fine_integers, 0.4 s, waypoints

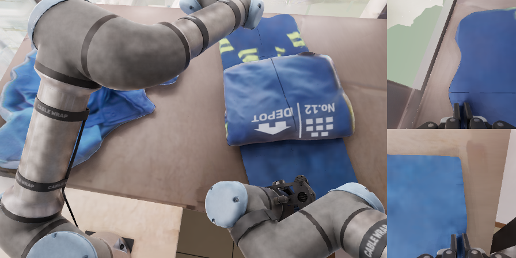R 201 -173 45, 18 -59 -79, -96 -30 1, 10. L 843 4 45, 24 -39 -89, -95 -29 -13, 9. Camera 63 9 757, 41 14 -90, 16 -98 -8
20076,-17347,4523,21329,-15671,7290,955,84349,403,4530,23095,-17575,6483,870

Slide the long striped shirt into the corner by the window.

19811,-18691,4491,20998,-16026,7184,0,84511,-3184,3990,22524,-18081,7072,1
